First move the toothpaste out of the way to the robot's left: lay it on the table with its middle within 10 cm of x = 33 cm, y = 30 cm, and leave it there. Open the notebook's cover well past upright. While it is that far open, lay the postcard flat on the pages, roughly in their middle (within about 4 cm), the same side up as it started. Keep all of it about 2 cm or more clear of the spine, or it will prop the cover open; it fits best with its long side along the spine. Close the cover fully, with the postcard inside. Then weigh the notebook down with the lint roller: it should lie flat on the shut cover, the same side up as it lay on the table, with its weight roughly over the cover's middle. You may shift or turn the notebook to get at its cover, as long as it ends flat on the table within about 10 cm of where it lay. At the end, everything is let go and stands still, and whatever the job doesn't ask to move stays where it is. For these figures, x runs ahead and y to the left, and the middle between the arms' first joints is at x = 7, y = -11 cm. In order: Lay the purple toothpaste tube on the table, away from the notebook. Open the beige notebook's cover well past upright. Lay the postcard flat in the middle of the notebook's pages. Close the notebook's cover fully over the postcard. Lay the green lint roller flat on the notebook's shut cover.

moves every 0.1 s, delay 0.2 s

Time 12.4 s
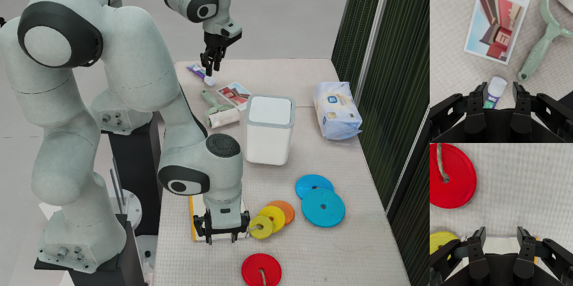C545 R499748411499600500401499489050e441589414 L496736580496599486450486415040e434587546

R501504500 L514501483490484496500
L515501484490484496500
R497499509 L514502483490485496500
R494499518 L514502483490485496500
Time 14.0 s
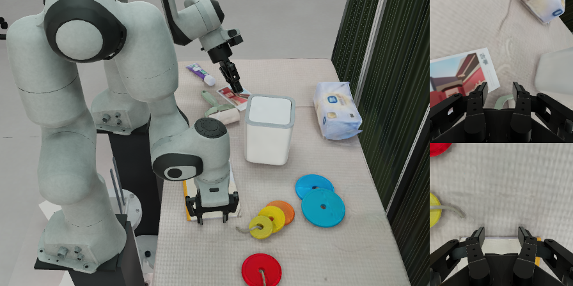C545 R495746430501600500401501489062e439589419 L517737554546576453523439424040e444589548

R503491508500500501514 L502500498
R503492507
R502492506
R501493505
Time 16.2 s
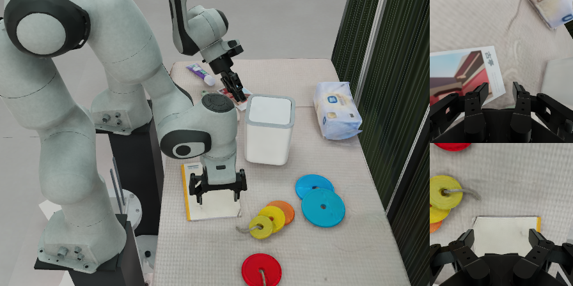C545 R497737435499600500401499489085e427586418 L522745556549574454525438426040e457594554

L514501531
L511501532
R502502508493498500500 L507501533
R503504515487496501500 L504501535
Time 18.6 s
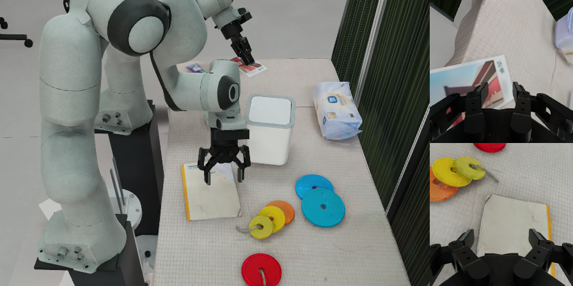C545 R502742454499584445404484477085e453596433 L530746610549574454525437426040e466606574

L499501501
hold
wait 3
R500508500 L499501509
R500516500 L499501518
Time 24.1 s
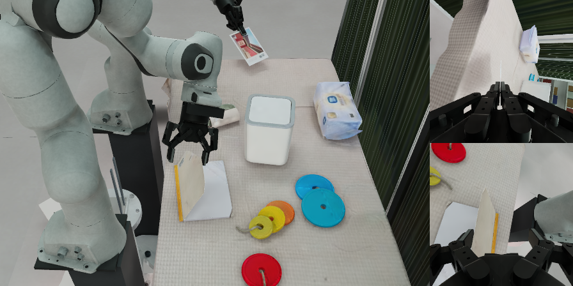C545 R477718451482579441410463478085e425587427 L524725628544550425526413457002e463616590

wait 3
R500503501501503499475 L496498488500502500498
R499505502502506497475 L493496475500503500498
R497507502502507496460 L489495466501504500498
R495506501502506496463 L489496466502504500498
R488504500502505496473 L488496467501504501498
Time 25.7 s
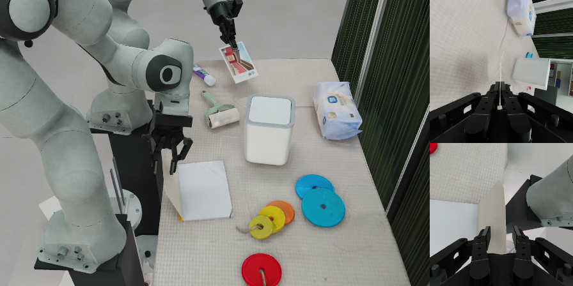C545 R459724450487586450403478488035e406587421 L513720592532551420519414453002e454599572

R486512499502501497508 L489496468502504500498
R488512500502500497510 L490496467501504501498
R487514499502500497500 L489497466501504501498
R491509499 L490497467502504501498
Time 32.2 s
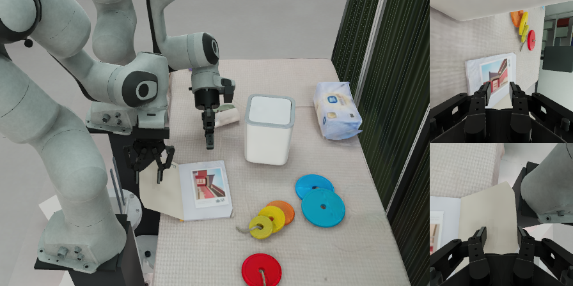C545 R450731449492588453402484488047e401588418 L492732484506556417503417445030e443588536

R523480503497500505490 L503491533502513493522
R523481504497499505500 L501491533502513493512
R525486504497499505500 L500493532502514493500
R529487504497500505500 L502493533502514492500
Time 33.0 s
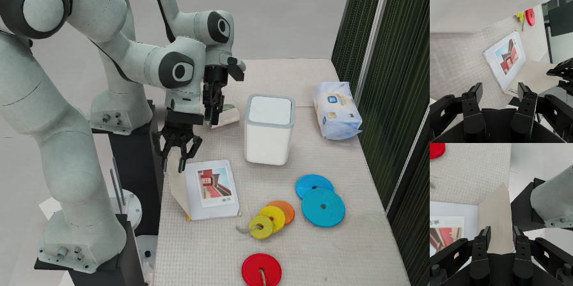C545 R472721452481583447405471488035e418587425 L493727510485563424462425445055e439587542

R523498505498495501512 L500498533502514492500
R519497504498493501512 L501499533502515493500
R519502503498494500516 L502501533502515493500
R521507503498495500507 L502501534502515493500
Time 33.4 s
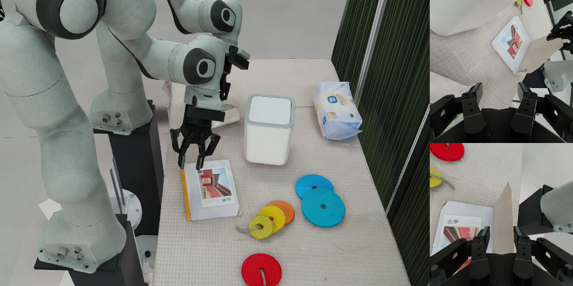C545 R481721453484582444406469482046e429588428 L493726522479567429445432452055e440587544

R524516503499497500513 L502502534502514492500
R525521503500499500506 L500502533502514492500
R522525503500500498505 L501504533502515493500
R521527503500500496500 L502505534502515493500
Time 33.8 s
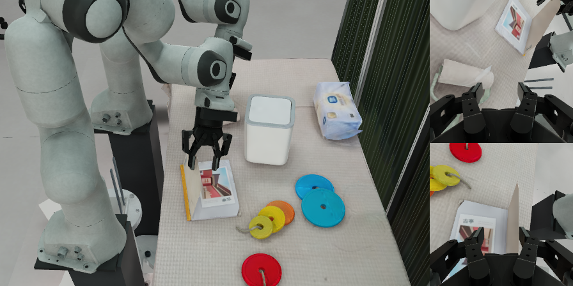C545 R490727454487581443407469478060e439590430 L494727536472573437429441463055e442588547

R515526503501500496500 L502505531502514493500
R511524502501500496500 L501505529502512493500
R508520502501500496500 L501504516502507496500
R506520502500500495500 L501502505
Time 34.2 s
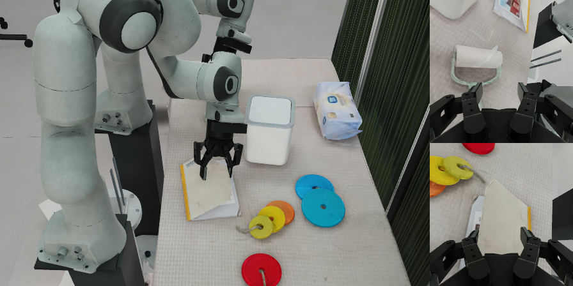C545 R497738455490582444406474479060e451595432 L494728550468578446417450477055e444589548

R506513502500500497500 L501501498
R508507501
R510498503 L501503500508500498500
R511494503 L501504501516500496500
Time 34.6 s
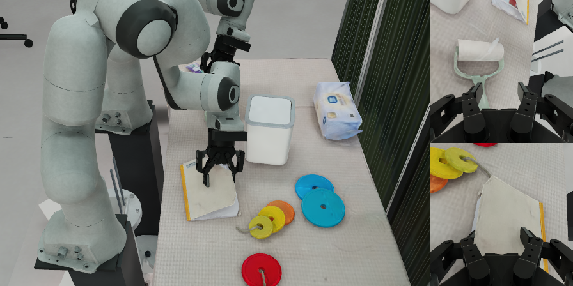C545 R498744455493582443405478479060e456597434 L494729551468578447416450478055e442588548

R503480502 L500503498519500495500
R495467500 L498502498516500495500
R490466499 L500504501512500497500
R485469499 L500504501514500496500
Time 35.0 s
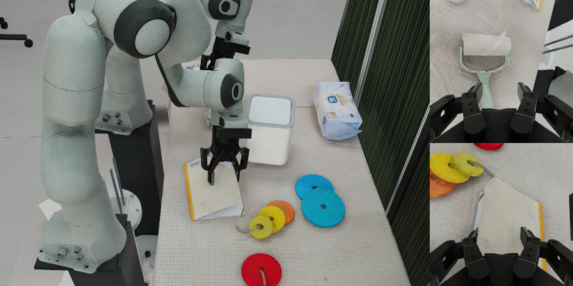C545 R500738455494583444405479478060e452595433 L495730551473590466413462468055e435587544

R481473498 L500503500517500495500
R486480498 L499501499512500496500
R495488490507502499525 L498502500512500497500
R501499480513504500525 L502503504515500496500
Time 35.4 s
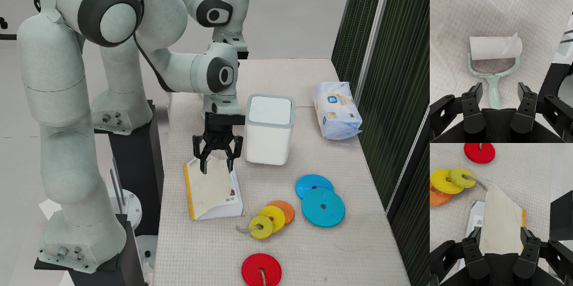C545 R495726455495583444405480478060e439590429 L494731551478596484411474462055e429586540

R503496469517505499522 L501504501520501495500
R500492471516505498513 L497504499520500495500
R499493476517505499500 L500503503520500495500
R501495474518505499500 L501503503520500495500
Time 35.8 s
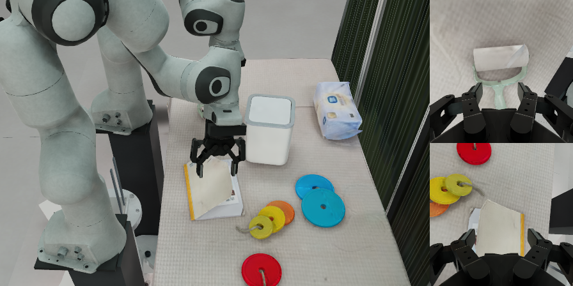C545 R496725445494593463403486481085e426587424 L495732552484598508410489457055e425586536

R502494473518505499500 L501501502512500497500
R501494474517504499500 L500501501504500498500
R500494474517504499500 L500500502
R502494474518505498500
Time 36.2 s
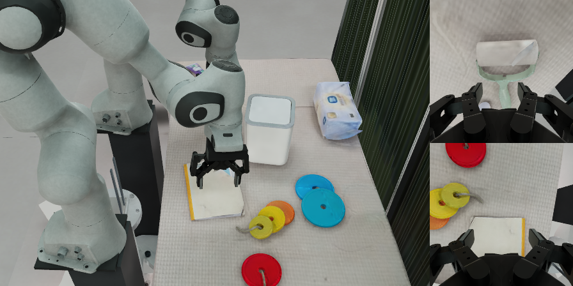C545 R497723434493599487401491486085e414586418 L495733553488596525410501456055e424586532

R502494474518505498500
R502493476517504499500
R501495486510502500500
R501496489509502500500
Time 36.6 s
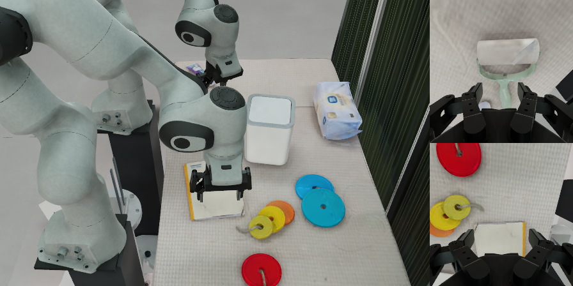C545 R499721422496599511400497493085e409587412 L495733553489596525410501456055e424586532

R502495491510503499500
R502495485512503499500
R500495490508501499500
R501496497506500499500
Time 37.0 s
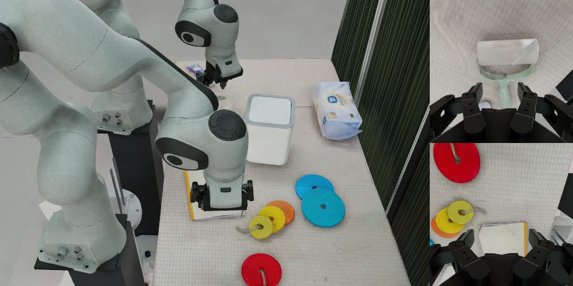C545 R499720416498597525400498497085e408587408 L495733553489596525410501456055e424586531

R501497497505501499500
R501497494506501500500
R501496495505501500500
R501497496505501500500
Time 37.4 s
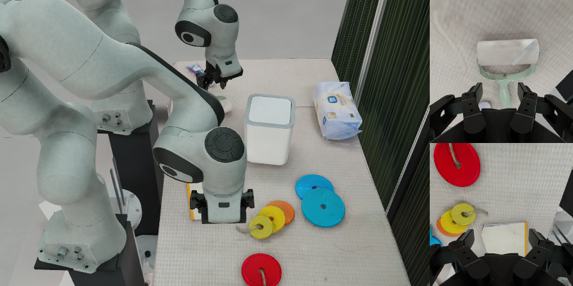C545 R499719413499595531400500499085e408587407 L495733553489596525410501456055e424586531

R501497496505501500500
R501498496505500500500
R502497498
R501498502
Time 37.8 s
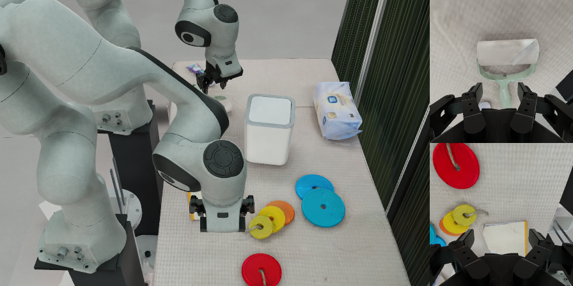C545 R500718411500593537400500500085e408587405 L495733553489596525410501456055e424586531

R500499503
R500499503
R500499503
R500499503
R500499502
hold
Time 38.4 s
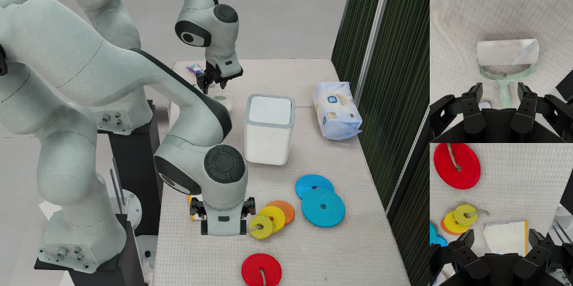C545 R500718411500593537400500500085e409587405 L495733553489596525410501456055e424586531

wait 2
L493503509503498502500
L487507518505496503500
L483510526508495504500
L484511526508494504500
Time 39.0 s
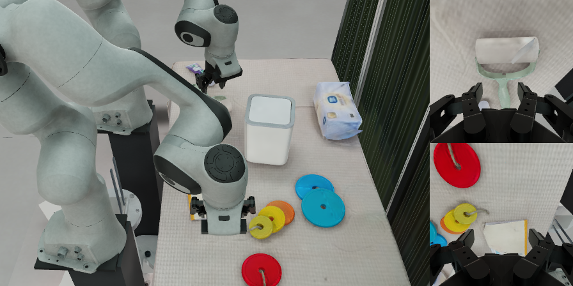C545 R500718411500593538400500500085e408587405 L492734556486595528411501454055e425586532

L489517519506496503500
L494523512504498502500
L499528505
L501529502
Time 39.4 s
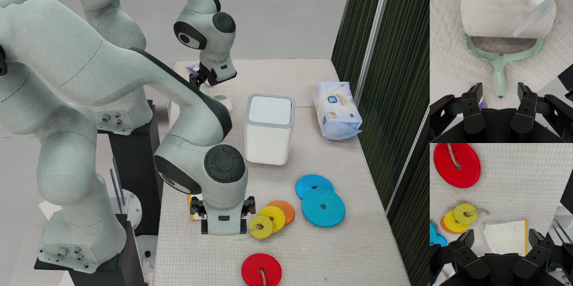C545 R500718411500593538400500500085e408587405 L486742564480591535414501449055e436587537

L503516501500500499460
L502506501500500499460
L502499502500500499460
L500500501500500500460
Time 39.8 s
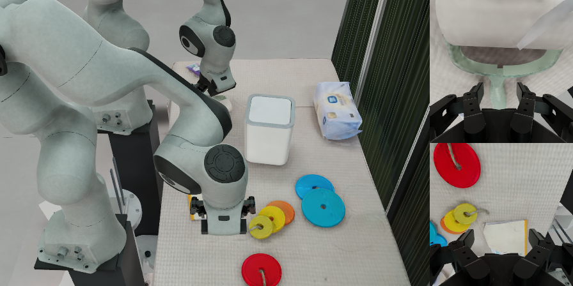C545 R500718411500593538400500500085e408587405 L487747564480592535414501448037e445589545

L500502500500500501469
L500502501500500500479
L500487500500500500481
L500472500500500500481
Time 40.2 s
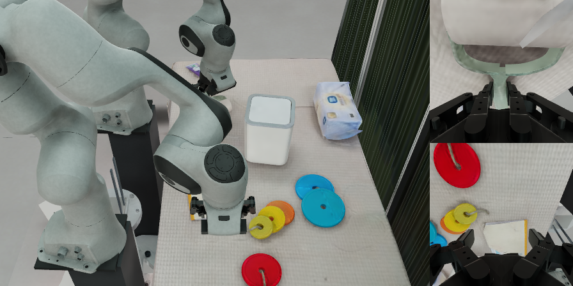C545 R500718411500593538400500500085e408587405 L486747564480591536414502449020e441588541

L500459501500500500481
L499460500
L498480498
L500495500
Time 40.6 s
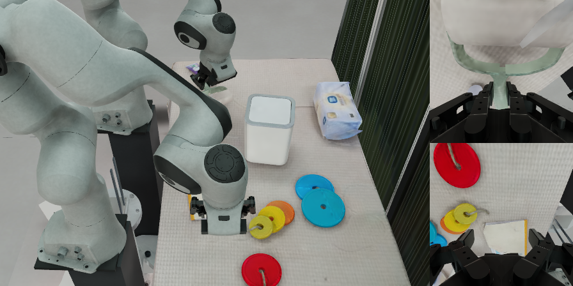C545 R500718411500593538400500500085e408587405 L487733564481591536414502449020e428587531

L499503500
hold
L502499502
hold
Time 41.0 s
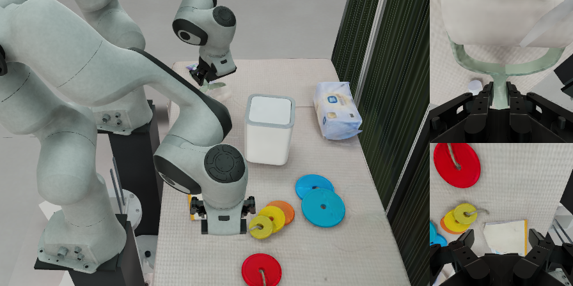C545 R500718411500593538400500500085e408587405 L486733564480592535414501448020e423587529

hold
hold
hold
hold
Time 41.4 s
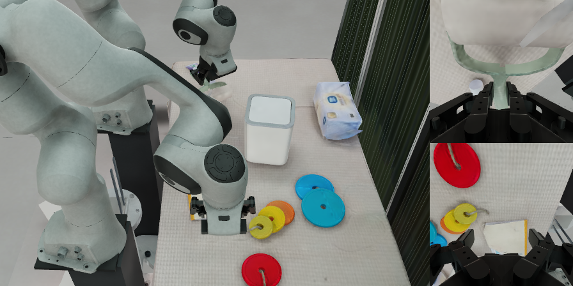C545 R500718411500593538400500500085e408587405 L487733564480592535414501448020e423587529

L501501487
L503502474500501499490
L504502462501503499490
L502501463501503499490
L501500465500502499490
L501500464500503499490
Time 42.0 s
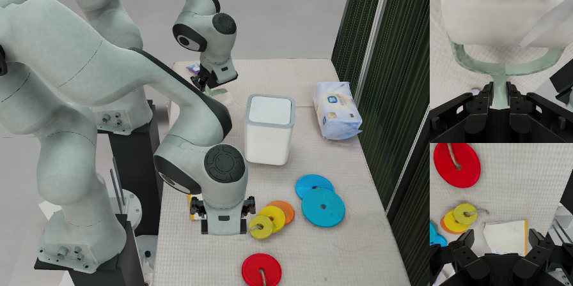C545 R500718411500593538400500500085e408587405 L488734552483591537413503451020e422587528

L499500463500504499490
L498501463500504499490
L497501464500503499490
L497501464501503499490
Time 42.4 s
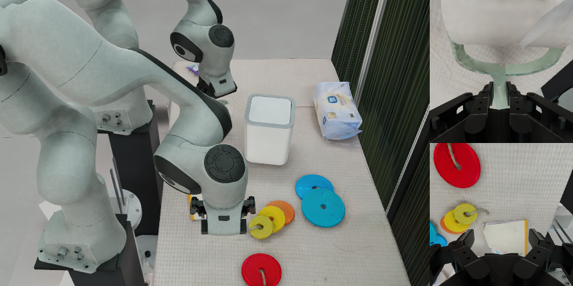C545 R500718411500593538400500500085e408587405 L488734536487592537410505457020e421587527

L498501463500503499490
L498501464500503499490
L499501465
L499501464500501500490
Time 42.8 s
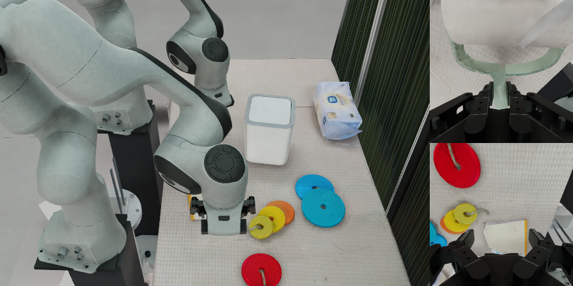C545 R500718411500593538400500500085e408587405 L488734523490592538408506461020e422587526

L501500463
L501500464500500500490
L501500464
L501501464
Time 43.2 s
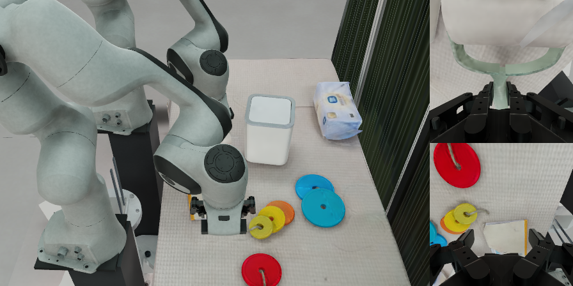C545 R500718411500593538400500500085e408587405 L488734509491592538408507462020e428587526

L502501465
L502501465
L502501464
L502501464
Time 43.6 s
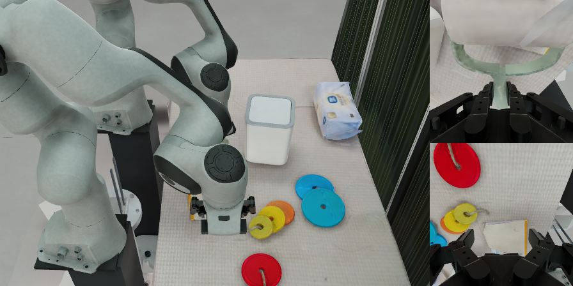C545 R500718411500593538400500500085e408587405 L489735494491592538408507462020e438588526

L502501464
L502500465
L501505467
L502509470
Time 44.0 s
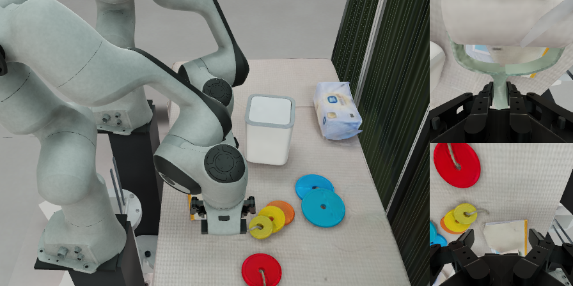C545 R500718411500593538400500500085e408587405 L490735478491592538408507462020e452593525

L501519483
L500525493
L499520500
L499513498
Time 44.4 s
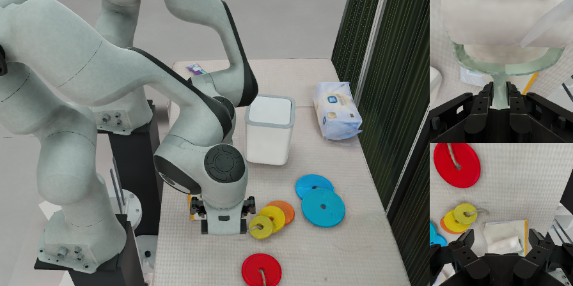C545 R500718411500593538400500500085e408587405 L490741472490592539408507462020e462597524

L501504498
L500503499
L499503499500501500531
L499502499500501500531
